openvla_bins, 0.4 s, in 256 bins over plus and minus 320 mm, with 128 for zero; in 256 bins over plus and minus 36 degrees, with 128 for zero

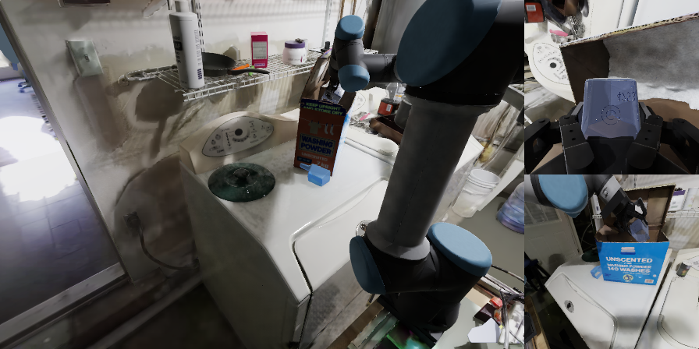R 274 -325 968, 12 27 96, -49 85 -18, 57. Camera 558, 2 -82 -57

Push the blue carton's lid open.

128 133 134 115 123 129 50
